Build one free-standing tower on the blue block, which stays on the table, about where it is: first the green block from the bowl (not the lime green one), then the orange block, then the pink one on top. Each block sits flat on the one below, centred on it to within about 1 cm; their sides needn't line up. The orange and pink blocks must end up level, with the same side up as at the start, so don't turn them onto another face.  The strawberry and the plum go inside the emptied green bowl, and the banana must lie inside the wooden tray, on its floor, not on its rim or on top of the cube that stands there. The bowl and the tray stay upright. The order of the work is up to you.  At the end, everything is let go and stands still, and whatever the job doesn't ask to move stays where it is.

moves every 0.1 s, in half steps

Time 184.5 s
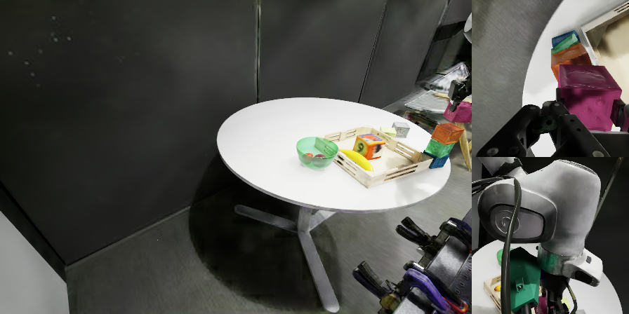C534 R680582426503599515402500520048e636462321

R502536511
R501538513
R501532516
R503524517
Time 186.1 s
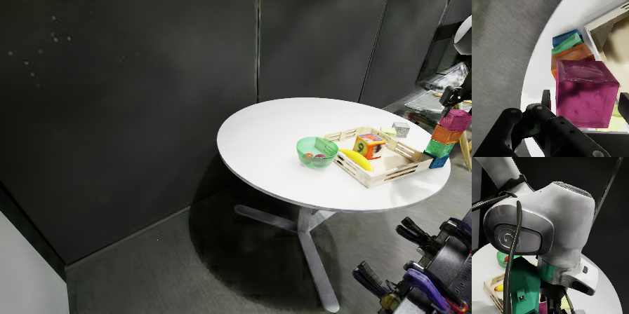C534 R680588428503599516402500519074e635464326

R501474497
R501448497
R501410497
R500380493
R494372487
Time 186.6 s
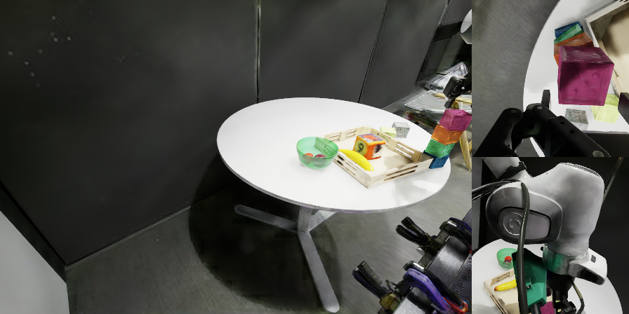C534 R681579430504598517402501518074e636462322

R492376484
R493414481495502503500
R494450480494504502500
R497478481493504500500
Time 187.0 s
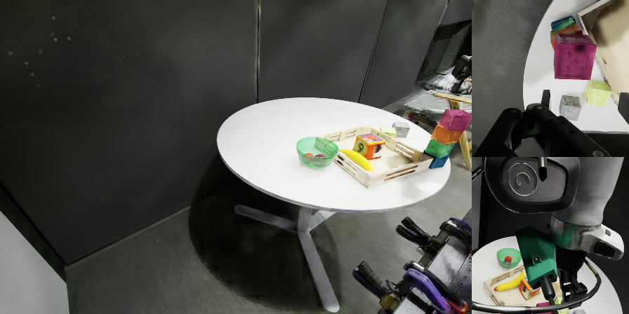C534 R680567430502598519402499518074e638459315

R498492482492504498500
R498496482492504498500
R499496484493504497500
R499494487494502499500
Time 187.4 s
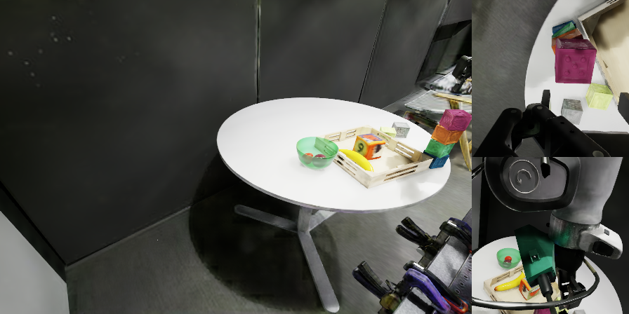C534 R680567429503599516402500519074e638459314

R499492491
R500492496
R501492497
R500496500
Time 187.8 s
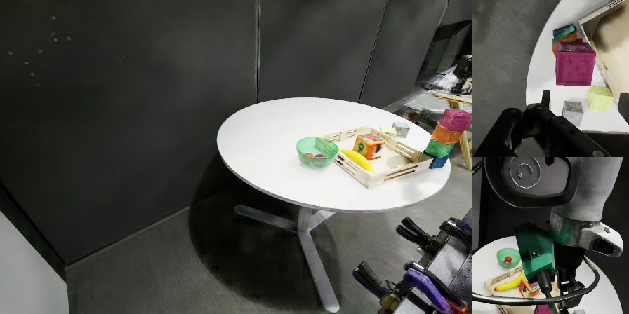C534 R680566428503599515402500519074e638459314

hold
hold
hold
hold
